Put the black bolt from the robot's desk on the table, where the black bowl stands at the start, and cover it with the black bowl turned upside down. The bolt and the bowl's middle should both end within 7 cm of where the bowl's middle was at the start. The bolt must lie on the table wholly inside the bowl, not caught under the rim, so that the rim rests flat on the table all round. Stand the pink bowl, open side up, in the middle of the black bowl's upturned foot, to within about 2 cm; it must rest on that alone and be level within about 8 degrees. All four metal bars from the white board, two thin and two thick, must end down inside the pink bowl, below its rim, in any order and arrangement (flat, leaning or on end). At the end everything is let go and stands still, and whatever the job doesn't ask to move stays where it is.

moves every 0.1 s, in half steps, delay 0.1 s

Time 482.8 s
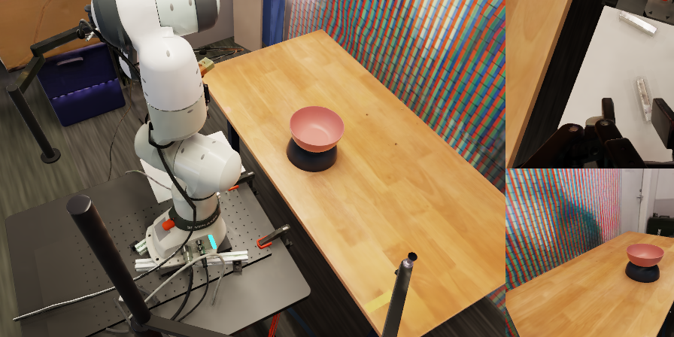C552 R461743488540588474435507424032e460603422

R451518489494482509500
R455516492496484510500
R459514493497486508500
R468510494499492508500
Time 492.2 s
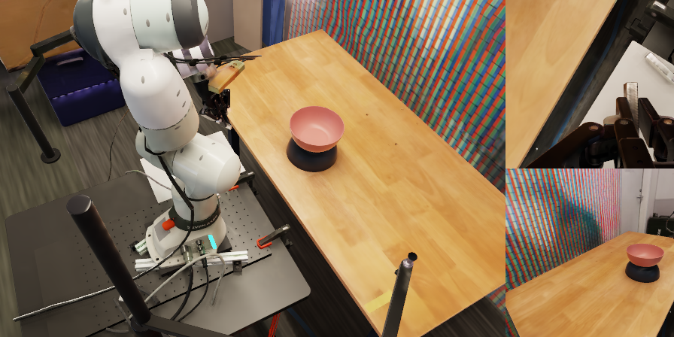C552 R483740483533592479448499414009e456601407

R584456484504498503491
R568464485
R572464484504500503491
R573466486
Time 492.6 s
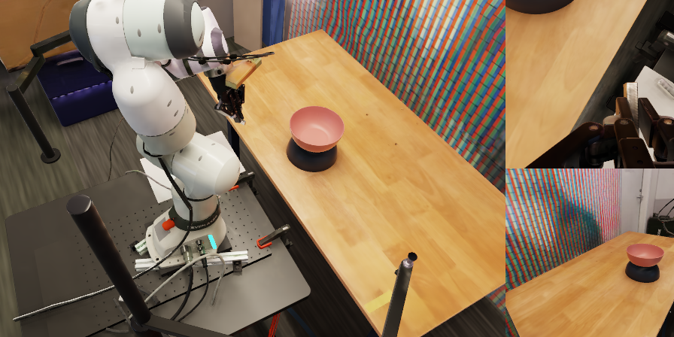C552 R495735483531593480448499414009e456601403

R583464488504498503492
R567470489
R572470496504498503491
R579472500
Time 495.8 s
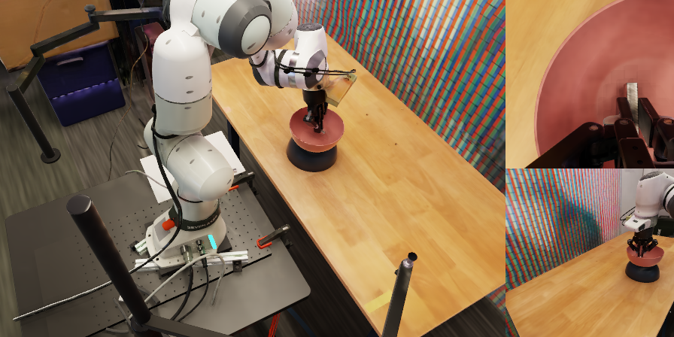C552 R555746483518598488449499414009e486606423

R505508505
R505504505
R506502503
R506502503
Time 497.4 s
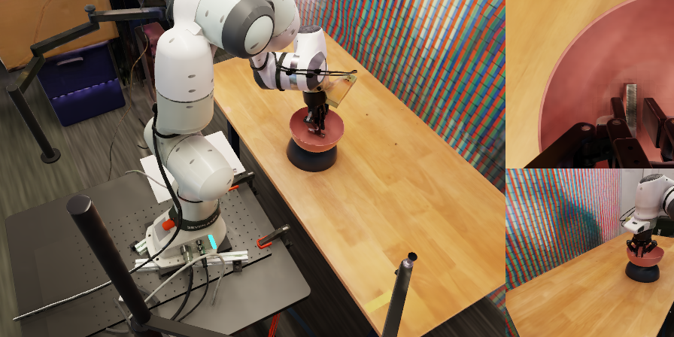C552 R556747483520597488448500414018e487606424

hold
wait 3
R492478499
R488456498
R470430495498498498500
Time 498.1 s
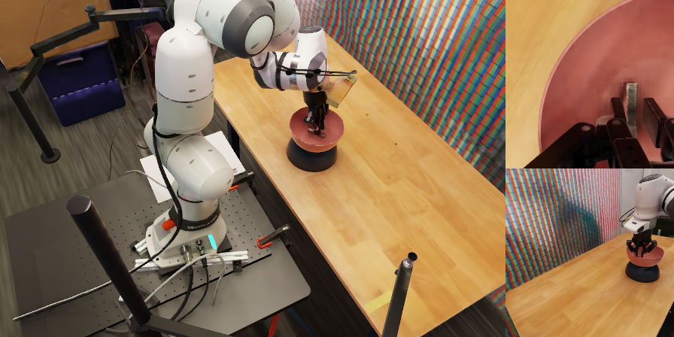C552 R556747483519597488448499414018e486606423

R453410490
R432410484497496493500
R411420476497496491500
R399432472497496491500
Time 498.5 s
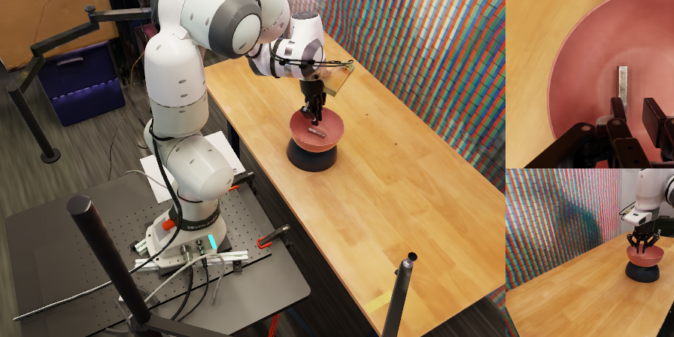C552 R550736485521597487450499413018e479603418

R390452467497498491508
R388464466500500490508
R388474466500500490505
R416482469499502492500
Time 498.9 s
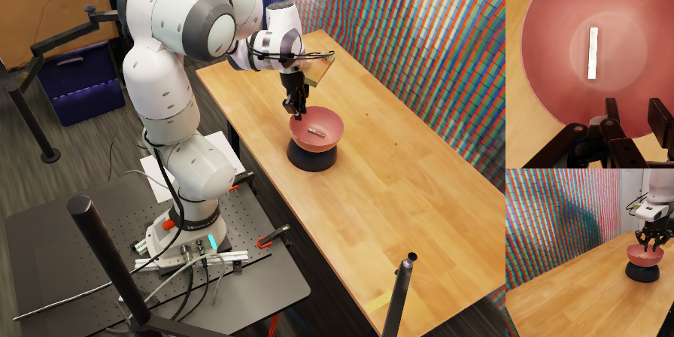C552 R536731483524596486453499412026e468601410

R416488469499502492500
R414492469500502490500
R404496469500502490500
R422496472500502490500
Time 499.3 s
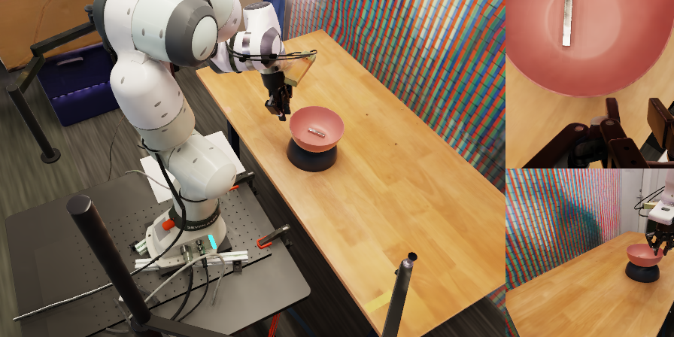C552 R524730481526595485455498411026e461601405

R422498472500502490507
R420500472500502490507
R407504472500502488506
R427502475502502490500
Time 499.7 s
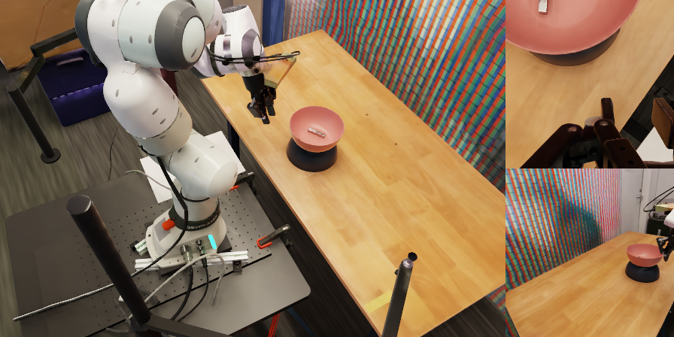C552 R512731479529594483456498410033e456601400

R426504473502502488500
R424506472502502488500
R414510471500502488500
R431506474500502490500
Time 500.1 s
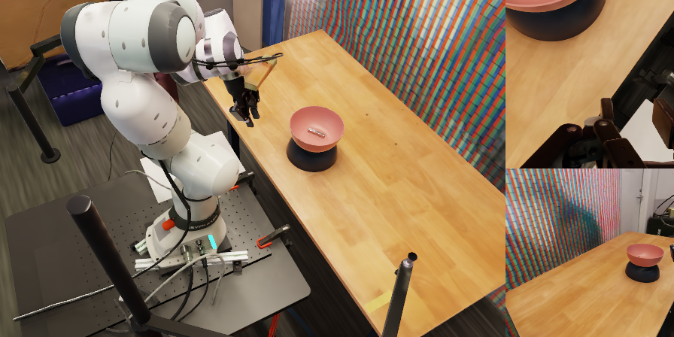C552 R500733478532593483457498410033e452602397

R431508476500500488507
R431510476502500488507
R419516476502500488505
R437512477502502490500
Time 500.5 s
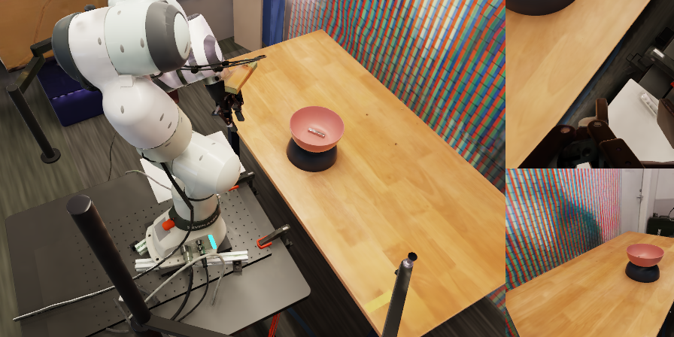C552 R488736476536592482460498409040e450603395

R437512477502502488500
R435514478502502488500
R423520478500502488500
R438518481500502490500
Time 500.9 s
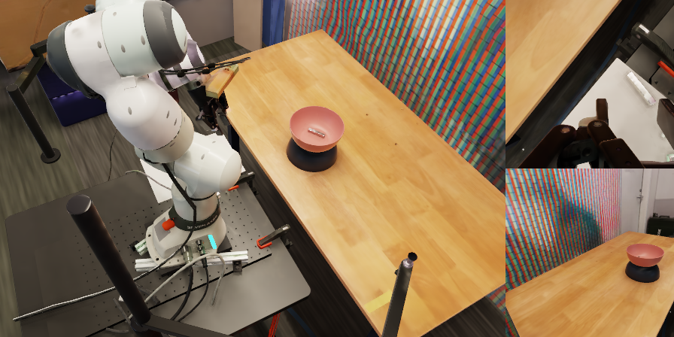C552 R478738474540590482461499408040e449603394

R434520480499502492500
R430522484499502492500
R417526486499502492500
R433520490499502492500
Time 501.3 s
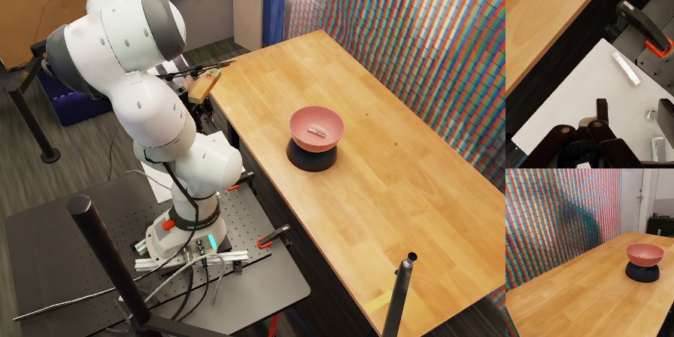C552 R467742472543588482463499407040e449603396

R429522490499502492500
R427522489499502492500
R417526490499502492500
R436520493499502492500
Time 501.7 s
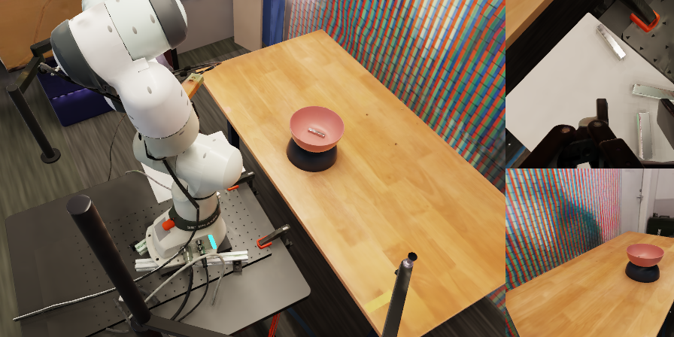C552 R456746470545587481464499407040e449602402

R442520496499502492500
R451518500500500490500
R453518500502500490500
R459518501502500490500
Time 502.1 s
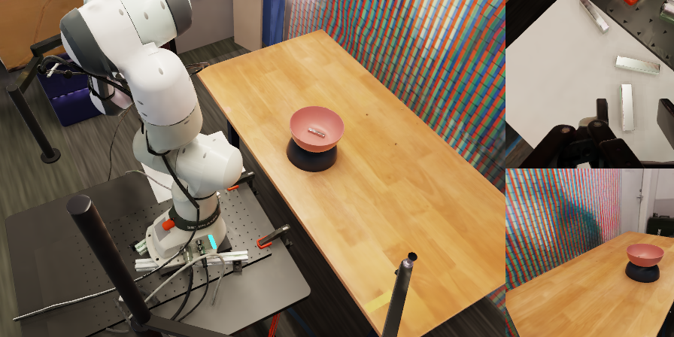C552 R446749468547586480465498407040e451602410

R469514503501502492500
R477512504503502492500
R483508505503502492500
R489508506503500492500
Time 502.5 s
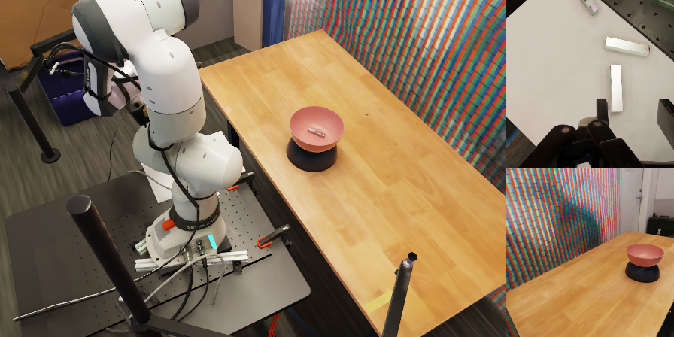C552 R440751467547586479464497407040e454603417

R491506507504500490500
R491506507506500491500
R491506507505500493500
R493504507505500493500
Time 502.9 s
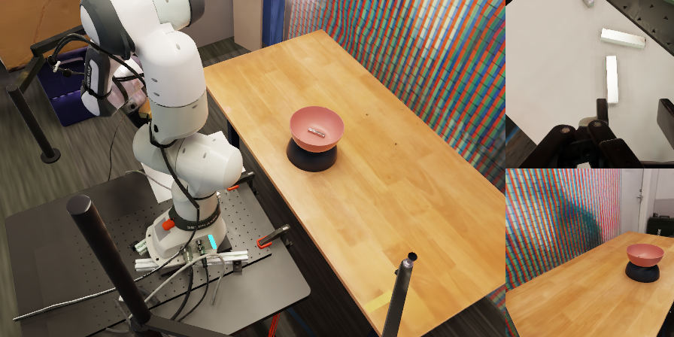C552 R438752467548585478464496407040e455604422

R499502508505500493500
R505498509506500491500
R507498507508498491500
R509498508508498491500
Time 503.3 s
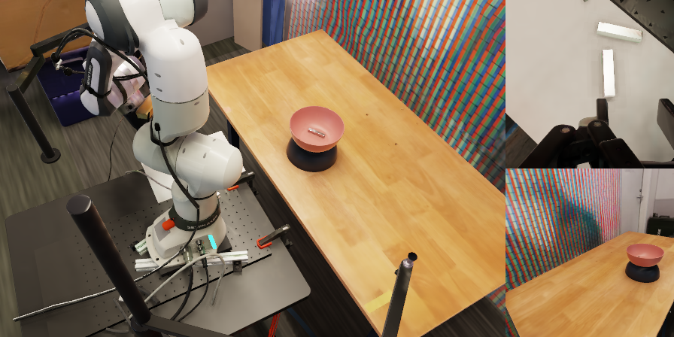C552 R436753467548585477464496407040e456604425

R509496508507498493500
R507496505505500493500
R505498505
R504498503
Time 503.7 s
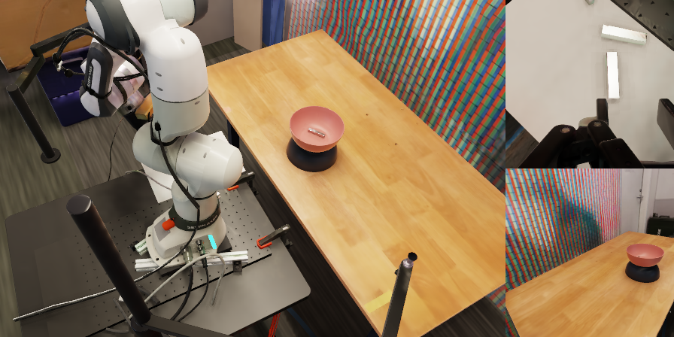C552 R437752467551584480464499407040e456604425

Re497500495
hold
hold
hold
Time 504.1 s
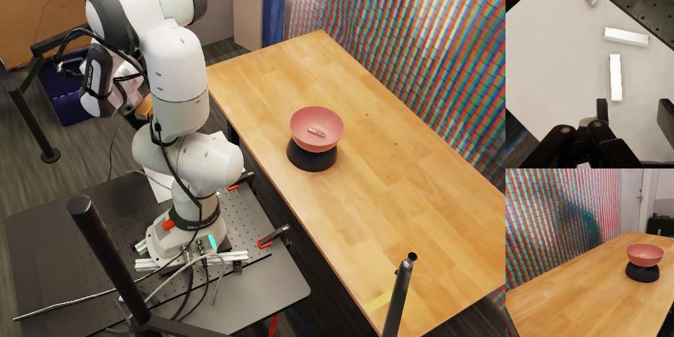C552 R437752467552583481465500406040e456604425

hold
hold
hold
hold
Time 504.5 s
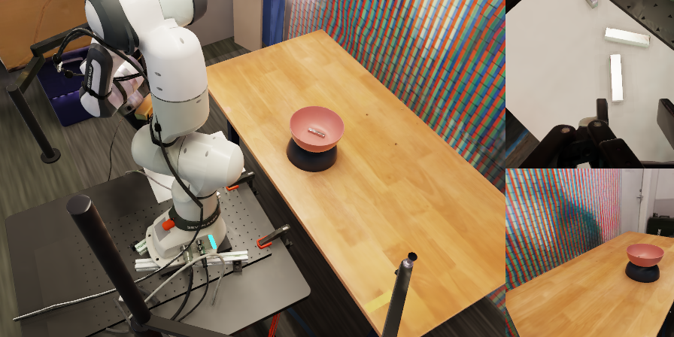C552 R438752468552583480464500407040e456604426

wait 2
R516524493
R535546488
R537550486
R539562485
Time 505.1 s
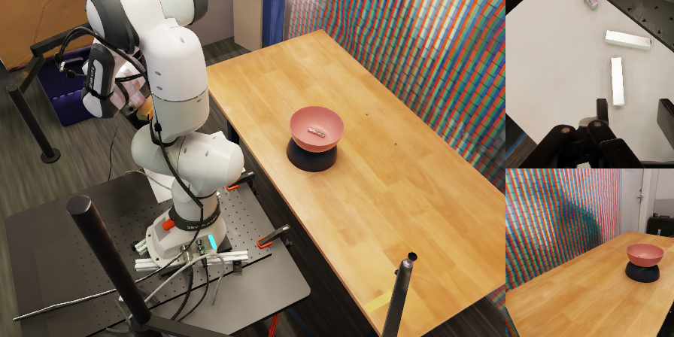C552 R441755467552583480464500407040e457605428

R535566484
R531568483
R529568483
R523562482
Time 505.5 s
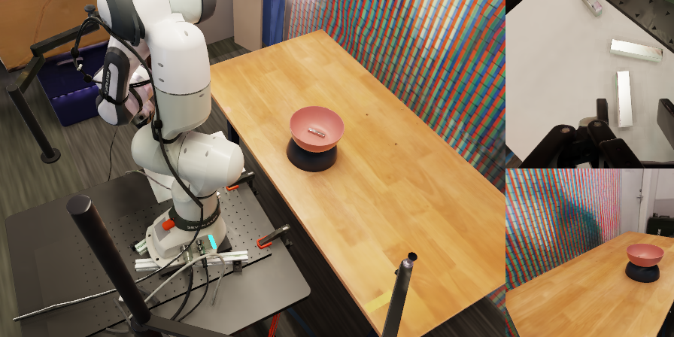C552 R446762465552583479464500407040e460607435

R519556483
R515548486
R512544488
R508538487503498505500
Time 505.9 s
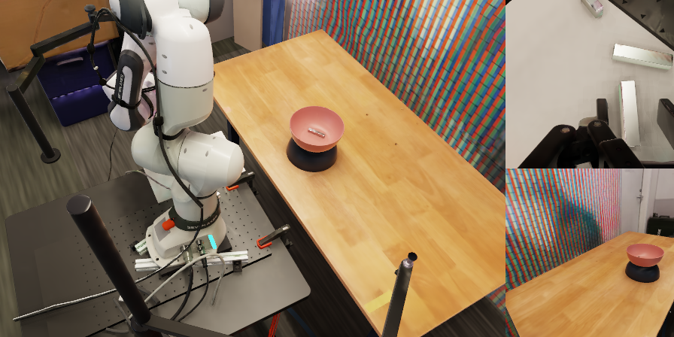C552 R450768464552583479464499407040e463610441

R506536489503498505500
R502530488503498505500
R500526490
R497522491
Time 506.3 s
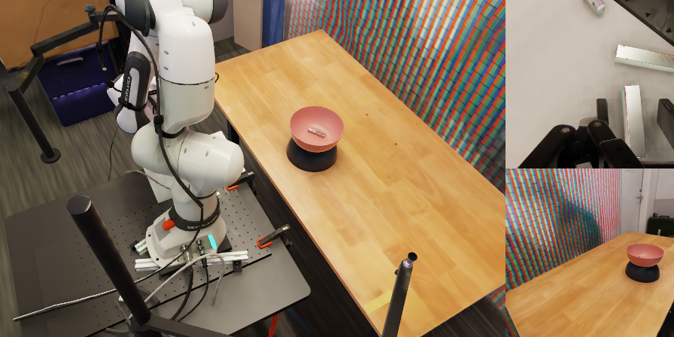C552 R451771464552583478464499407040e464612444

R495520493
R495518493
R495516495
R495514495504498503460
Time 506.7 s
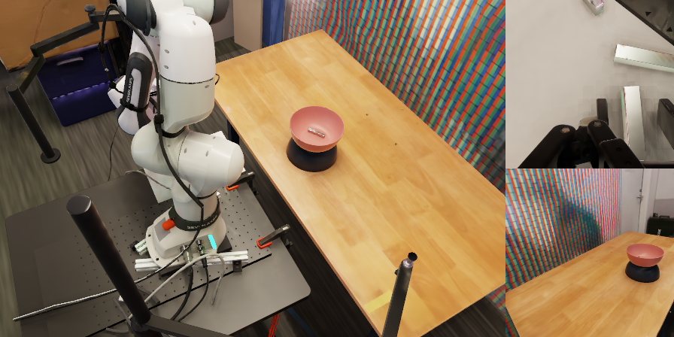C552 R451772463552583478464498407040e464613446

R494514497504498503460
R494512497504498503463
R495512495504498503473
R497508493502500502482
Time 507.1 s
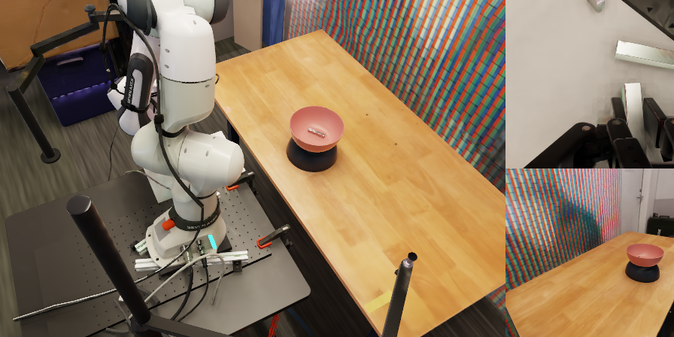C552 R451773463552583480464500407013e464613446

R499506494502500502487
R499506494500500502487
R499506494500500502487
R499506494
R499506494
R499506494
R499506494
R497494495
R492484497
R490472498
R488462498
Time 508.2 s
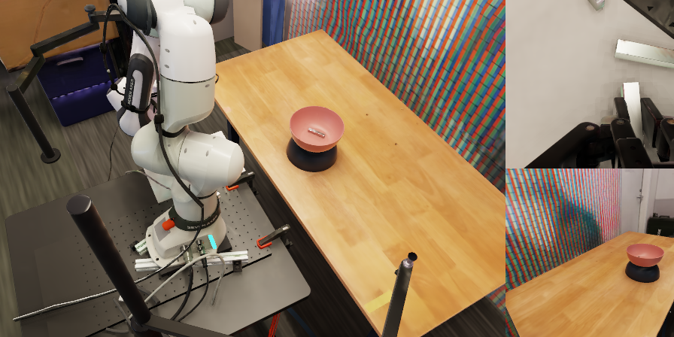C552 R450773463552583481464500407013e464612445

R488446500
R491432503
R497422504
R502414502
